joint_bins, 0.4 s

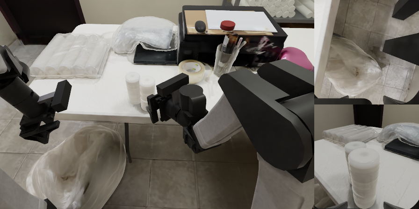R joints 23 110 37 60 -17 -3, 403 19 44, 74 63 -22, 65 -76 -1, 66. L joints 28 101 71 -65 14 103, 266 346 50, 4 -25 -97, -97 -25 2, 63. Camera -19 -16 514, 67 5 -74, 7 -100 -1

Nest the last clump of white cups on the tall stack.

127 116 126 111 128 126 230 128 128 128 128 128 128 219
